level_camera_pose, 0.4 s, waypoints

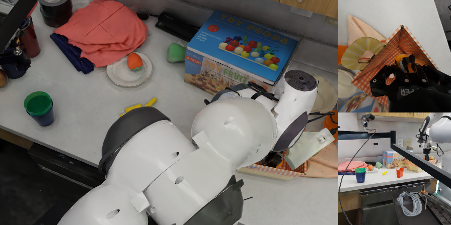R 287 1011 507, 3 100 -4, -82 0 -57, 46. Camera 1060, 0 84 55, 100 0 0
R572753377503600496418500443046

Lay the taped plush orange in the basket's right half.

R576754380506600496418503443006
